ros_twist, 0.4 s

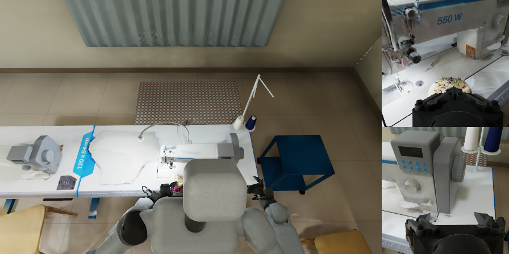R 286 -334 177, 76 21 -62, 26 -96 -1, 89. L 304 90 74, 66 -55 -51, -64 -77 0, 2. Camera -116 31 1414, 53 -3 -85, -2 -100 2

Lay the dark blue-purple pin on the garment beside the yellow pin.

right_twist: {linear: {x: 0.000, y: 0.000, z: 0.000}, angular: {x: 0.00, y: 0.00, z: 0.00}}
right_gripper: {position: 0.089}
left_twist: {linear: {x: 0.000, y: 0.004, z: 0.068}, angular: {x: 0.00, y: 0.00, z: 0.00}}
left_gripper: {position: 0.000}
